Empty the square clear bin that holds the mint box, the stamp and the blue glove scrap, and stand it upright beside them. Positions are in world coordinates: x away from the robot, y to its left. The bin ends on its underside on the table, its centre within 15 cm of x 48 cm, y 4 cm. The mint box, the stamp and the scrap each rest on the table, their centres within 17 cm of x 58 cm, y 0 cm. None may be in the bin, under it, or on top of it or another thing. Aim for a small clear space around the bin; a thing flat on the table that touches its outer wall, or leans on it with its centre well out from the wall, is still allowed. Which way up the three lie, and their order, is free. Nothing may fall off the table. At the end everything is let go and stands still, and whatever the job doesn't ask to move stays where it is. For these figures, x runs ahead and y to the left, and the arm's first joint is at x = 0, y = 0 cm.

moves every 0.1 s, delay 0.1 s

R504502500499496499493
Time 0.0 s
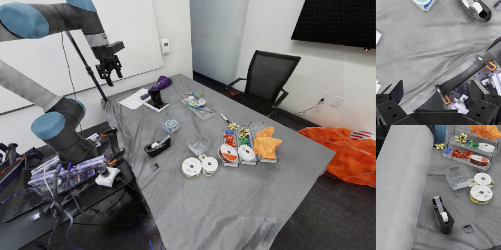C542 R409567410500600502489502401085

R507505500499492498493
R518513501496479496486
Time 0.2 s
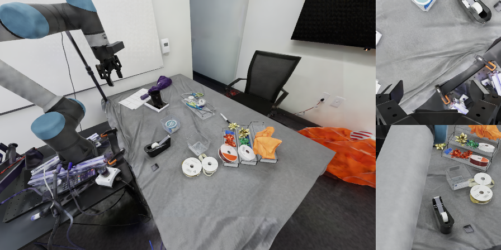C542 R409567410500600502491502400085

R527521501494468494486
R540533501489451492483
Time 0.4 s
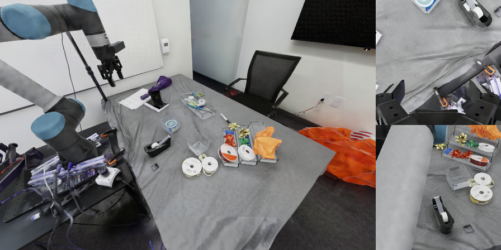C542 R412568410502600500499500400078

R551543502484437490486
R559554502479425491483
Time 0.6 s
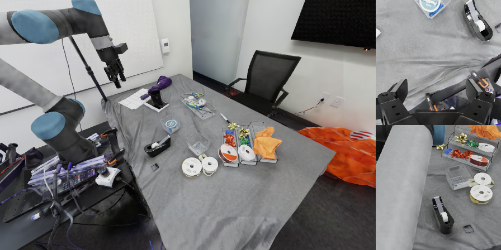C542 R417572410507600497520495402071

R564562502474417492486
R564569502469413494483
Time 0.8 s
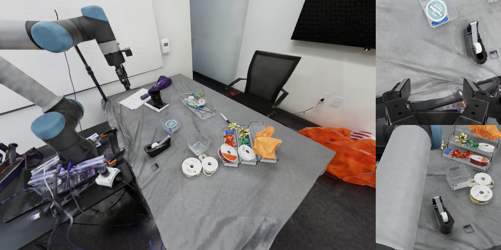C542 R425579410513599491550485414064

R562573502465411496486
R558578502461411500482
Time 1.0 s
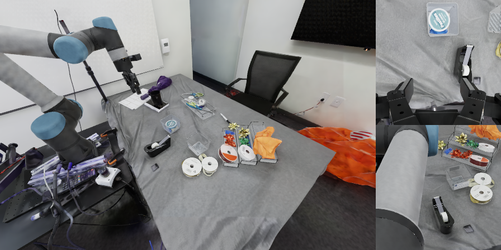C542 R433587410521597484576474440057

R555581502457412502486
R548581501456417505486
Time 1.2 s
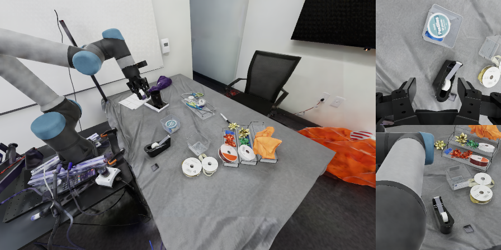C542 R440595411528593478591467475050

R543581501454421507489
R534573500457432508494
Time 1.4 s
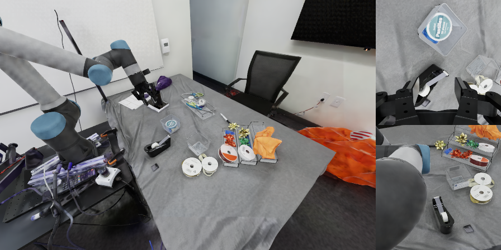C542 R446604411535590473594467512043

R527565500461442508500
R518550500469457507500
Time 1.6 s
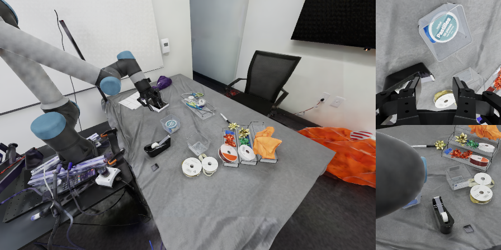C542 R450613411541585468587475543040

R511538500477469506500
R505525499485481504500
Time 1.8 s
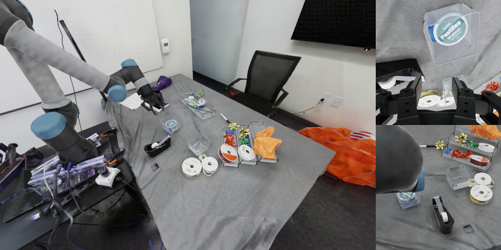C542 R453619411545582465578483560040

R502515499491489503500
R500509499495494502500
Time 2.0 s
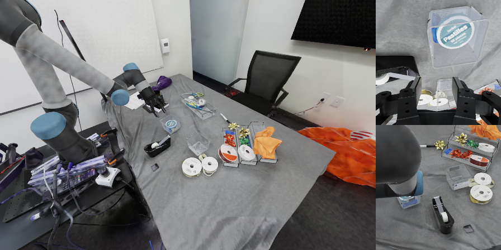C542 R454621411546581463574488566040

R499505499498497501500
R498504500
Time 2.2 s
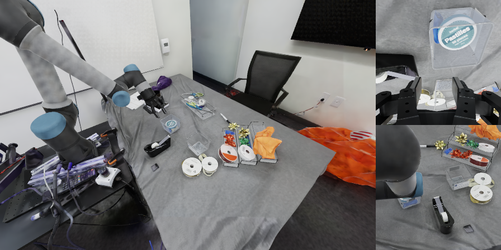C542 R454622411546580463573489568040

R498503500
R498503500
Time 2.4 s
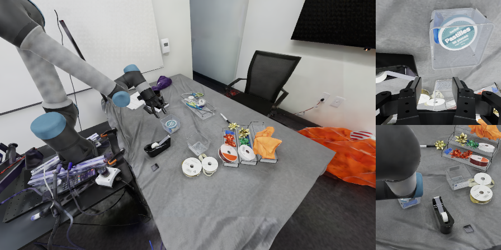C542 R454622411547580463572489568040

R498502500
hold
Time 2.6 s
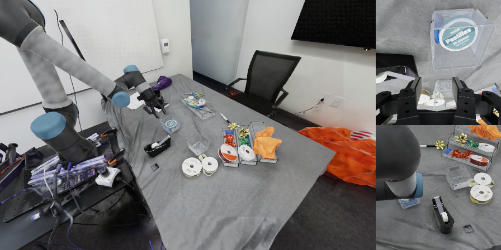C542 R453622411546580463572490568040

hold
hold
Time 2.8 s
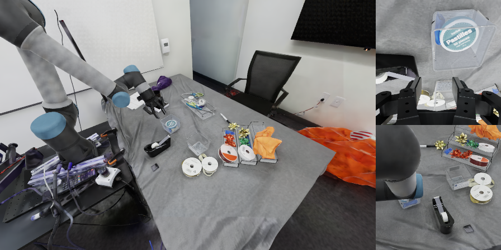C542 R453623411546581463572490568040

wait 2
R500504500498500498500
R499508500495501495500
R499520500490501490500
R499530500485502485500
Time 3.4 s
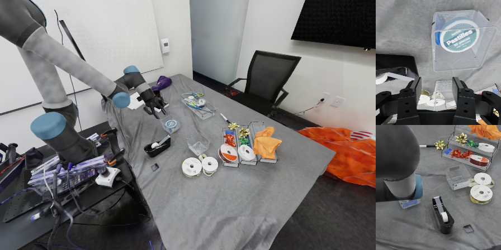C542 R453624411548579461572490569040

R501536499482502482500
R502539497480502481500
